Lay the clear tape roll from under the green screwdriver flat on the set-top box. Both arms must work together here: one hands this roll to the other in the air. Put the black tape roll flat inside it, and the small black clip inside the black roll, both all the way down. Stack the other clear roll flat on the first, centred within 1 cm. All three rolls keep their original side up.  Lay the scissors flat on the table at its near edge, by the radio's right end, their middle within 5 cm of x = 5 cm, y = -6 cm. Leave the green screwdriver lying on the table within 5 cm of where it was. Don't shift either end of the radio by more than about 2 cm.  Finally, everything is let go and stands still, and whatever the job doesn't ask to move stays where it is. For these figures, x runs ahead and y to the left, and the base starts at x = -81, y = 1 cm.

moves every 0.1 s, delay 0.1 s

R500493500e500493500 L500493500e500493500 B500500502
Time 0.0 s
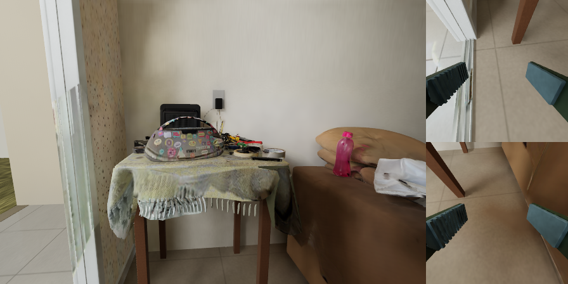C510 R606699392503568573600500496086e607663256 L403716379502569572600501497086e395665244 E500510

R501485501e500486501 L498489497e499486499
R501481501e500482501 L498485497e499482499
R501482501e500482501 L499484498e499482499
R500482500e500482500 L499483499e499482500
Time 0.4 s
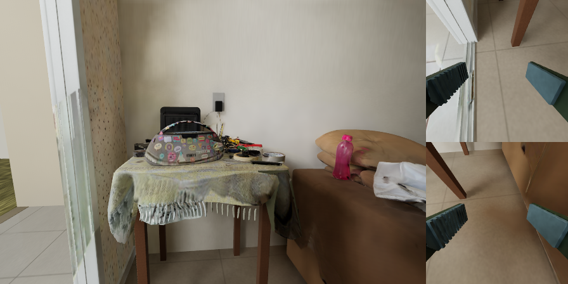C509 R606695396502568573600500497086e608659260 L403712380501570572600501498086e397661244 E500510

R500482500e500482500 L499483498e499482499
R500482500e500482500 L499483498e499482499
R500482500e500482500 L499484498e499482499
R501482500e500482500 L499484499e499482499
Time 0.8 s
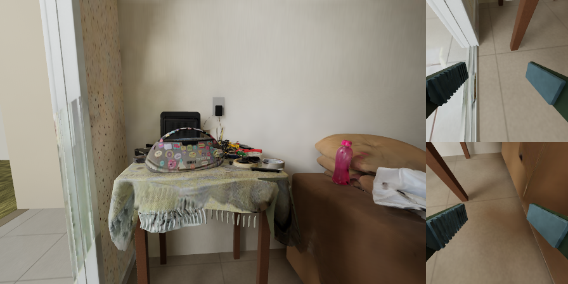C510 R604692391503568573600500496086e604656255 L401709379502569572600501496086e392658243 E500510

R501482501e500482500 L499484499e499482499
R500481501e500482501 L500483499e500482499
R500481500e500482500 L500482499e500482499
R500482500e500482500 L499483499e499482499
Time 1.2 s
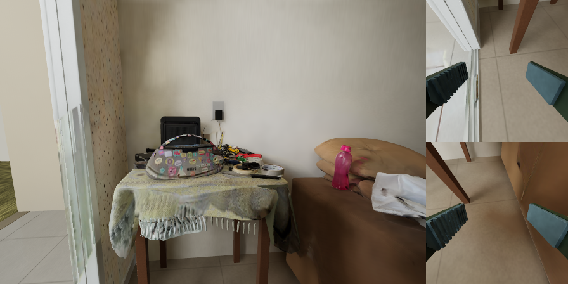C509 R607697392504568573600500495086e607661257 L404714381502569572600501496086e395663245 E500510

R500482500e500482500 L499483499e499481499
R500482500e500482500 L499483499e499482499
R500482500e500482500 L499483499e500482499
R501482500e500482500 L500483499e500482499
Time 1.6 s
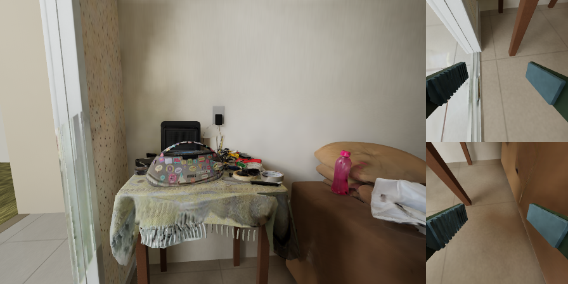C509 R606694392503568573600500496086e607658257 L403711380502569572600501497086e395660244 E500510

R501482500e500482500 L500483499e499482499
R500482501e500482501 L499483499e499482499
R500482501e500482501 L499483499e500482499
R500481500e500482500 L500483499e500482499
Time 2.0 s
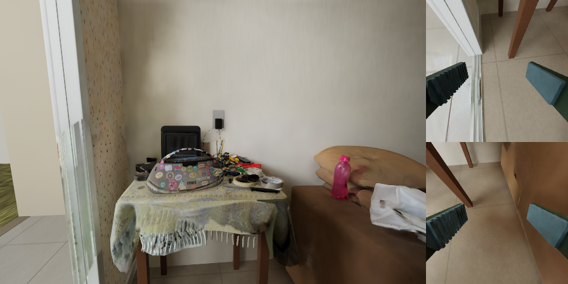C510 R608700390504568573600500495086e608664254 L405717379502569572600501496086e396666244 E500510

R500482500e500482500 L499483499e499481499
R500482500e500482500 L499483499e499481499
R500482500e500482500 L499482499e499482499
R500482500e500482500 L500482499e500482499
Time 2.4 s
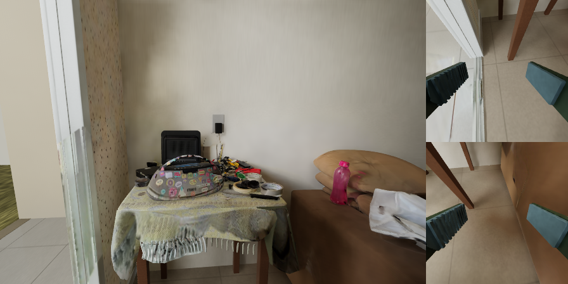C509 R606697393503568573600500496086e607661258 L402714380501570572600501497086e395663244 E500510

R501482500e500482500 L500483499e500482499
R501482500e500482500 L499483499e499482499
R500482501e500482500 L499483499e499482499
R500482501e500482501 L499483499e500482499
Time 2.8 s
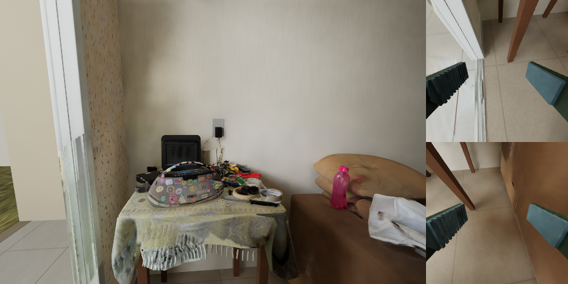C509 R608695393503568573600500496086e609660257 L405713380501570572600501497086e397662244 E500510

R500482500e500482500 L500483499e500482499
R500481500e500482500 L500483499e499482499
R500481500e500482500 L499483499e499482499
R501482500e500482500 L499483499e500482499
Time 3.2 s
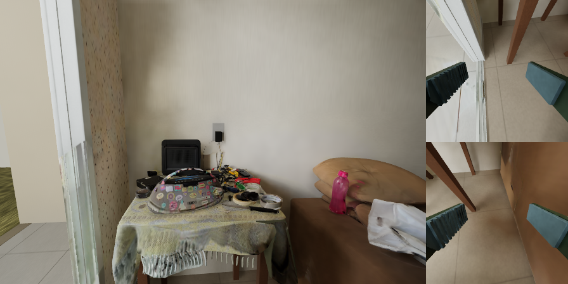C509 R605693393504568573600500494086e604658257 L402711383503570572600501495086e391660248 E500510

R501482500e500482500 L499483499e500482499
R500482501e500482501 L499483499e499482499
R500482501e500482500 L500483499e499482499
R500482500e500482500 L500483498e500482499
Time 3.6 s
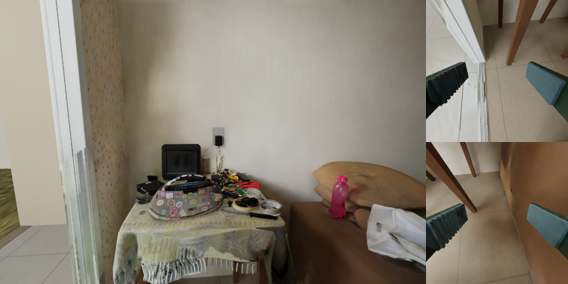C509 R606696394503568573600500497086e608660258 L403713380501570572600501497086e396662244 E500510

R500482500e500482500 L499482499e500481499
R500482500e500482500 L499482499e499481500
R500481500e500482500 L499483499e499482499
R501481500e500482500 L500483499e500482500
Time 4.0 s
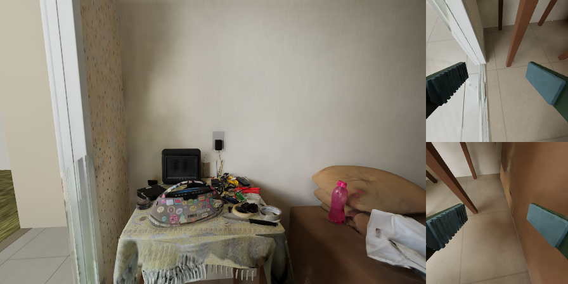C509 R608695391503568573600500497086e610659256 L405712378501570572600501497086e398661242 E500510

R501482500e500482500 L500483499e500482500
R500482500e500482500 L499483499e499482500
R500482501e500482501 L499483499e499482500
R500482501e500482501 L500483499e500482500
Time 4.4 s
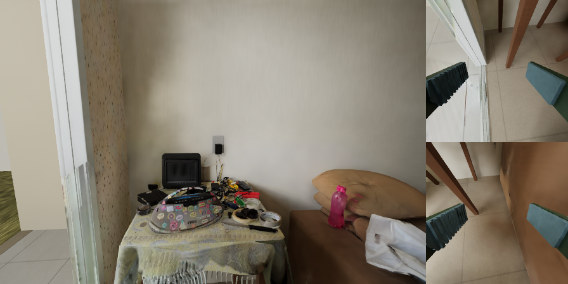C509 R606695393503568573600500496086e607660257 L403712380501570572600501497086e395661244 E500510

R500482500e500482500 L499483499e500482500
R501482500e500482500 L499483499e499482500
R500483500e500483500 L500484499e499482500
R500490500e500490500 L500491499e500490500
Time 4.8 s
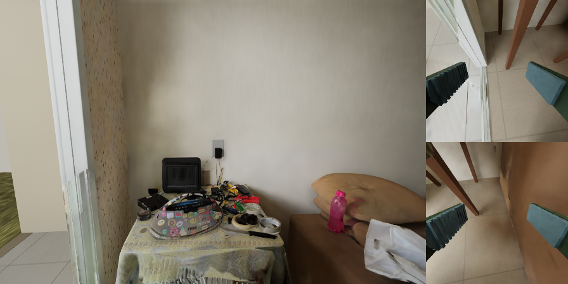C509 R606696393503568573600500497086e607661257 L403713379501570572600501497086e395663243 E500510

R500496500e500496500 L499497499e500496500
Re500500500 Le500500500
Re500500501 Le500500500
Re500499501 Le499500500
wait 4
E500651
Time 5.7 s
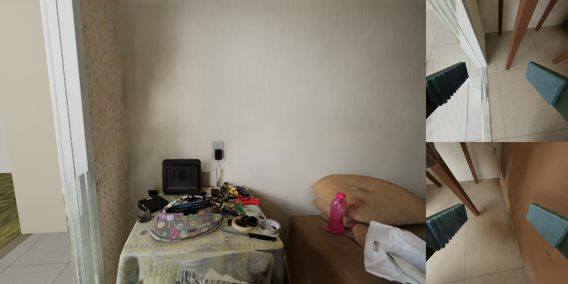C510 R607698393503568573600500496086e608663257 L404716380501569572600501497086e396665244 E500513

E500651
E500609
E500539
E500505
